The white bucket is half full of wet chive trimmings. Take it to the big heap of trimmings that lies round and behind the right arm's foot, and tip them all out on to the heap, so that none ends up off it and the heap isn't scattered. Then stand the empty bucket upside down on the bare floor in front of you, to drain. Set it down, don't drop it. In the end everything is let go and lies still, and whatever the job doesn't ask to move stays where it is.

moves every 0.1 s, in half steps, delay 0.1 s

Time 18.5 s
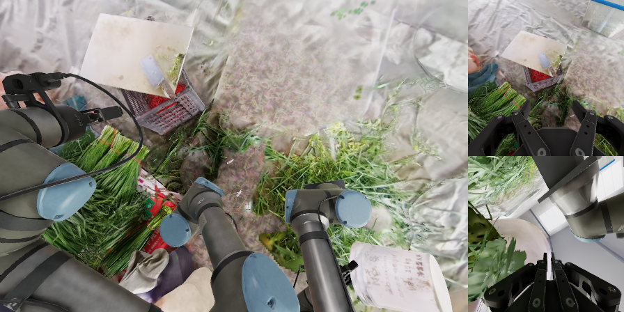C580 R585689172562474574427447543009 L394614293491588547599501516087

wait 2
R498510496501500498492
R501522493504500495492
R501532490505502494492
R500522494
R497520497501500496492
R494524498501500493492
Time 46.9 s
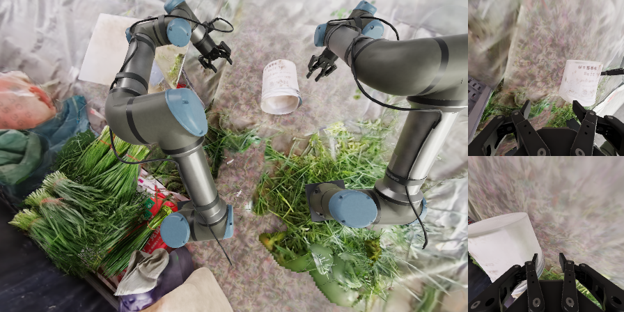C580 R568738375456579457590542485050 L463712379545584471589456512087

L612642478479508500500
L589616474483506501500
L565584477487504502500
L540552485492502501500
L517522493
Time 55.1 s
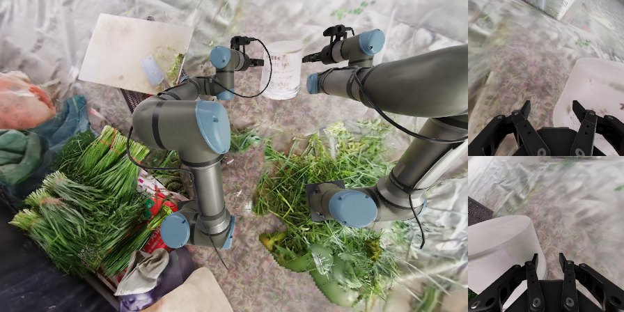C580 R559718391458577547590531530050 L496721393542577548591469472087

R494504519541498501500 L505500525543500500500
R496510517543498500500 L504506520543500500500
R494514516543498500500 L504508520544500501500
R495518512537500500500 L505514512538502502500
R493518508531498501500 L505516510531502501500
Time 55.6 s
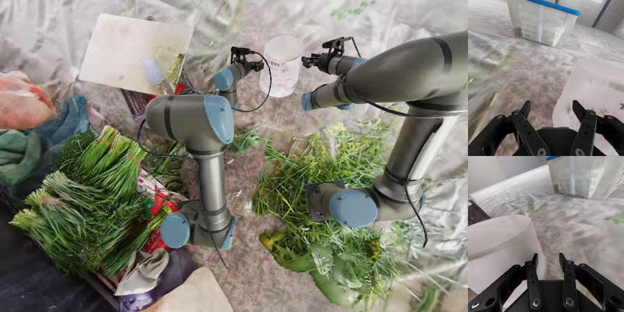C580 R559720395457558570590519539050 L495723398541557571591481463087

R495518506526498501500 L505512507524502500500
R495512506518498500500 L505508507518500500500
R495510503513500501500 L505508504513500501500
R496508502511500499500 L505510504510500501500
R494512500511500499500 L504510501510502501500
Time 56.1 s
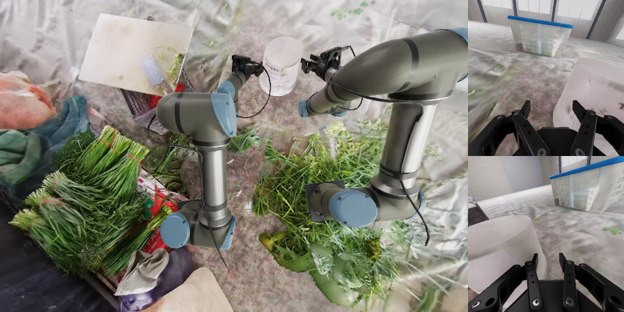C580 R559723396457547577590514541050 L495725400541547578591486461087

R493512502510498501500 L504508501511502499500
R493510502508498499500 L504508501508500499500
R494508500508498499500 L504508501508500499500
R494506500508498499500 L504506501507500501500
R494506500507498501500 L506504500508502499500
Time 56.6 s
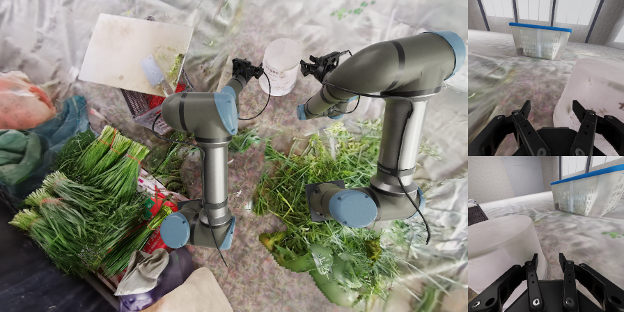C580 R559726397457542580590511542050 L495728400541542581591489460087

R494506500 L504504501
R494504500504500501500 L504504501506502500500
R494504500 L504502501
R494504500506500500500 L504502501506500500500
R494502500 L504502501
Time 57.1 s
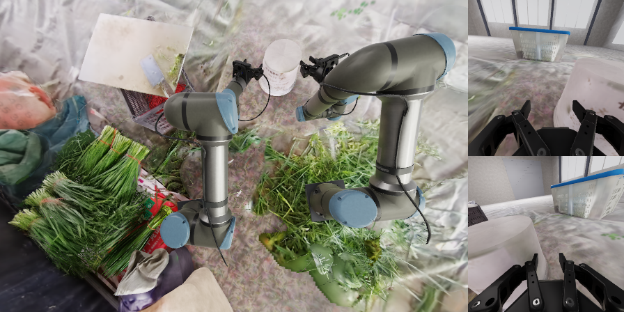C580 R559727397457539582590510542050 L495729400541538583591491459087

R494502500 L504504498
R494502500 L504502498
R494504500 L504504498
R494504500 L506504500
R494504500 L506504500
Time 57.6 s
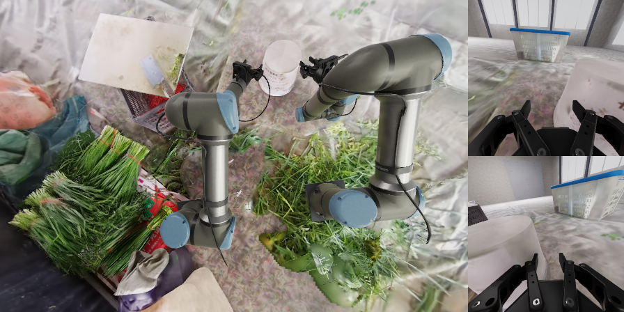C580 R559728397457538582590509543050 L495730400541537583591491460087

R494504500 L506502500
R494504500 L506504500
R494504500 L506504500
R494502500 L506502500
R494500500 L504500498
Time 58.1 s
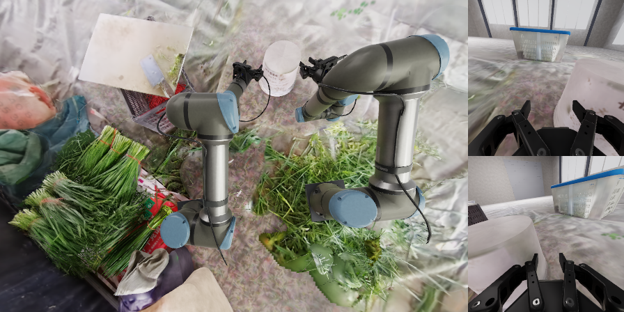C580 R559730397457538582590509542050 L495731400540538583591491460087

R494498500 L506498500
R494498500 L506498500
R494498500 L506498500
R494498500 L504498498
R494498500 L504498498
R494498500 L506498500
R494498500 L506498500
R494498500 L506498500
R494498500 L506498500
R494498500 L506498500
R494498500 L504498498
R494498500 L504498498
R497498500 L501498498
R500498500 L498498499
R506498500 L494498500
R510498501 L490498499
R520494501 L480494501
R526490501 L473490500
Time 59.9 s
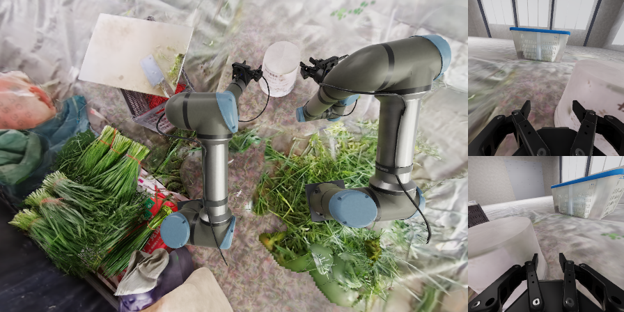C580 R560730397457538582590509543050 L494731400541537583591491459087

R530486502 L469484502
R528486501 L470482501
R518490500 L480486501
R515484498 L484482497
R514478491 L487478491
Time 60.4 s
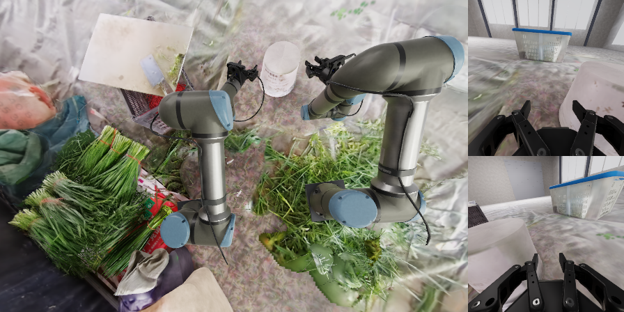C580 R566728397457538582590509543050 L489729400541538583591491459087

R519470487 L482470487
R517472486 L482470487
R518472489 L479470487
R517472486 L479472487
R519472487 L481470489
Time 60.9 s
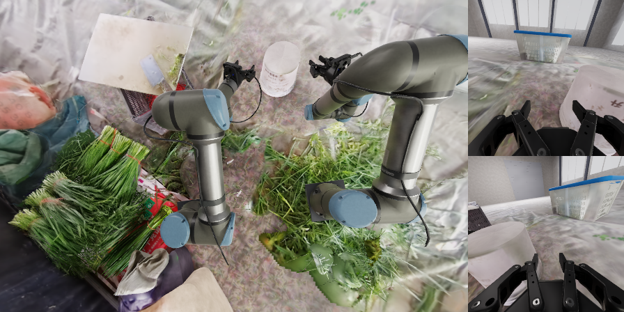C580 R569723394457538582590509543050 L485724397541538583591491459087

R515476489 L485474490
R508486497 L491482495
R501492498 L496492499
R500496500 L499496502
R500496500 L499496502
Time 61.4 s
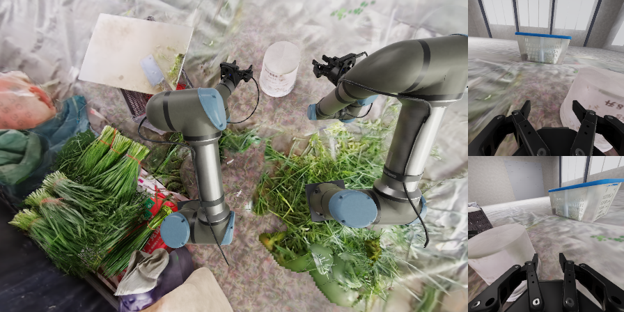C580 R572720392457538582590509543050 L482721395541537583591491459087

R499496502 L502496501
R499496502 L502496501
R500496500
hold
hold
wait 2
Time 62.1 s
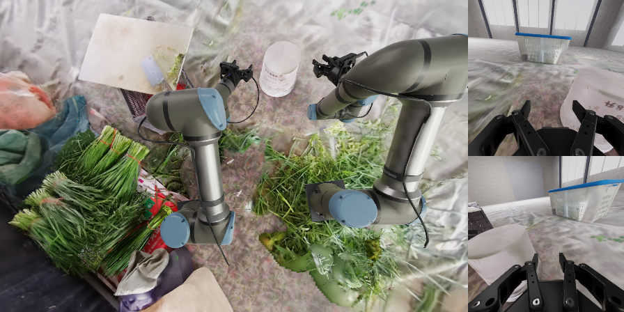C580 R572719392457538582590509543050 L482721395541537583591491459087

hold
hold
hold
hold
hold
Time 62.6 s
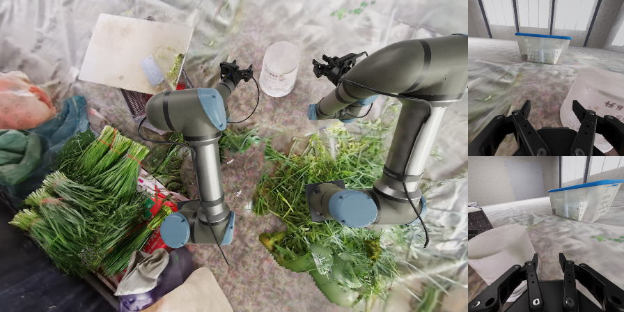C580 R572719392457538582590509543050 L482721395541537583591491459087

hold
hold
hold
hold
hold
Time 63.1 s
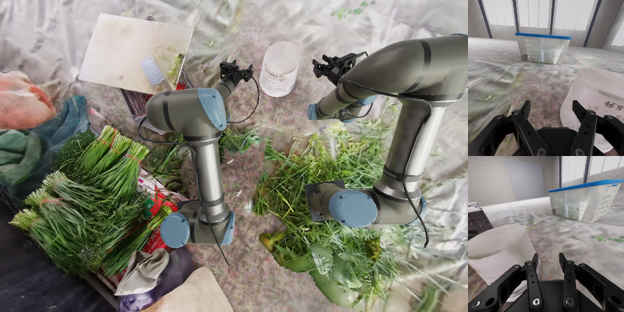C580 R572719392457538582590509543050 L482721395541537583591491459087

done
